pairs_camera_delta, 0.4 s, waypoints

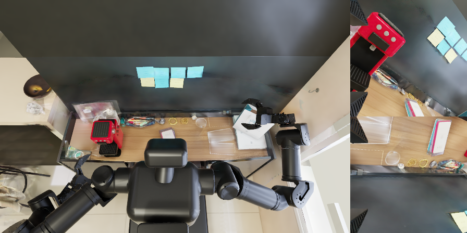R 366 -18 1159, -58 -7 81, -1 -100 -9, 108. L -411 226 1125, 42 -72 55, 58 68 45, 108. Camera 1296, 1 -48 -88

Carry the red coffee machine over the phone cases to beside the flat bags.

R: position x=-48 y=+12 z=+2 rotation rx=+14.6 ry=-4.6 rz=-14.3 grip=-1 | L: position x=-38 y=-53 z=-3 rotation rx=+17.6 ry=-7.5 rz=+20.9
